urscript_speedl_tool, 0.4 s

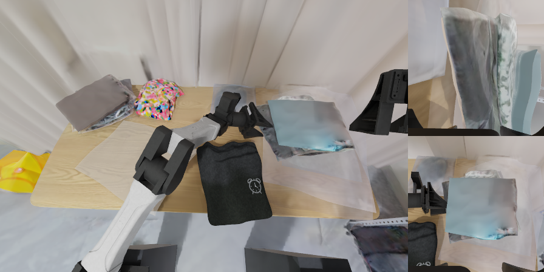R 345 268 191, 2 76 65, 100 0 -3, 73. L 238 521 360, 95 28 12, 28 -96 2, 59. Camera 571, 0 84 54, 100 0 0

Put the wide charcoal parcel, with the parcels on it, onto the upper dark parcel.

speedl(in_tool([0.000, 0.000, 0.000, 0.00, 0.00, 0.00]), a=5) # right
rq_move(2) # right
speedl(in_tool([0.000, 0.000, -0.001, 0.01, -0.01, -0.01]), a=5) # left
rq_move(47) # left
